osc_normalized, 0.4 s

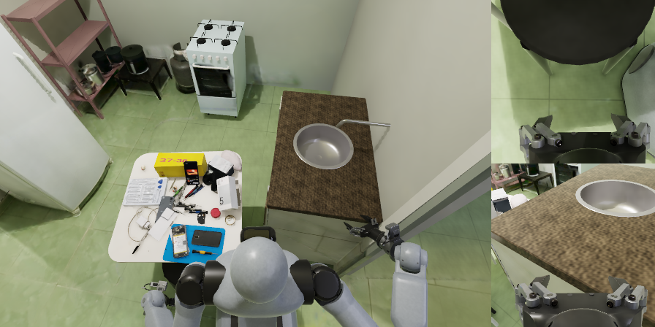R 293 -451 229, 74 31 -60, 37 -93 -1, 90. L 18 472 -248, 11 -2 -99, -15 -99 0, 90. Camera -145 16 1328, 57 2 -82, -1 -100 -3

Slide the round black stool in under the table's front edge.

done
